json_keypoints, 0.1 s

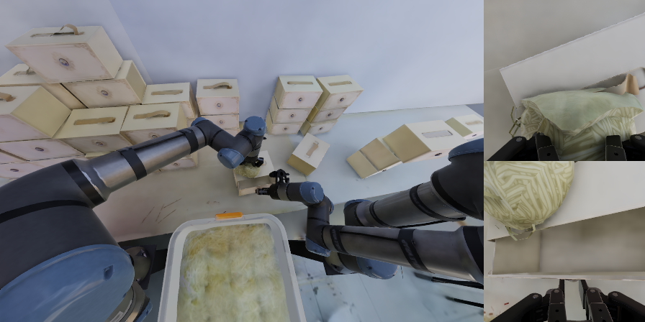R 304 -116 68, 28 49 -83, 15 -87 -46, 21. L 414 -57 143, 0 0 -100, -17 -99 0, 50. Camera 89 17 785, 49 -6 -87, -5 -100 4
{"right": {"points": [269.8, -174.0, 167.0, 300.5, -97.7, 77.2, 306.6, -133.7, 58.2]}, "left": {"points": [414.0, -57.0, 263.0, 408.4, -91.5, 143.0, 420.4, -22.5, 143.0]}}

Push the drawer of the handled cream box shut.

{"right": {"points": [251.2, -177.3, 167.2, 283.3, -110.5, 72.4, 286.3, -128.2, 63.1]}, "left": {"points": [413.9, -56.9, 263.0, 411.9, -71.9, 143.1, 417.1, -42.2, 143.0]}}
